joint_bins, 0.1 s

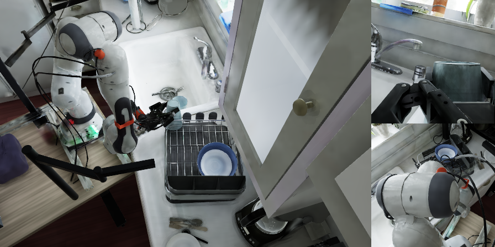R joints -25 22 -45 -162 114 68 -6, 349 -260 149, 99 1 13, -2 -97 23, 60. Camera -38 -923 1201, 30 44 -84, 82 -57 0

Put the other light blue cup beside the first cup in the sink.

129 126 127 127 128 129 128 57
